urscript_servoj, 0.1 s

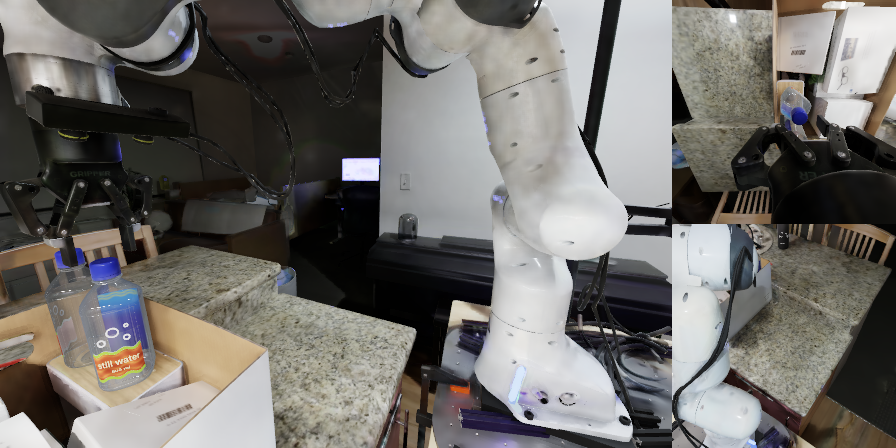R joints 12 16 26 -93 -8 110 41, 533 370 363, 3 1 -100, 1 100 1, 60. Camera 108 537 478, 43 -87 -24, -90 -44 -2
servoj([0.2157, 0.2722, 0.4492, -1.6318, -0.1436, 1.9244, 0.7215])
rq_move(83)

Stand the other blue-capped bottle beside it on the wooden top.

servoj([0.2192, 0.2720, 0.4575, -1.5109, -0.1339, 1.7869, 0.7099])
